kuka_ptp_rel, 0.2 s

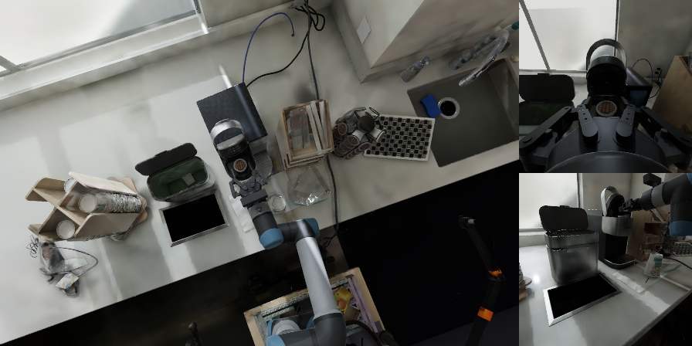R joints -190 -78 111 -197 -78 -4, 698 68 333, 96 5 -28, 5 -100 0, 57. Camera 534 61 1531, 11 -4 -99, -35 -93 0

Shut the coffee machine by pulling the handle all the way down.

PTP_REL {A1 -0.08, A2 -1.84, A3 -0.47, A4 3.79, A5 0.00, A6 -0.37}
GRIP(57.6)
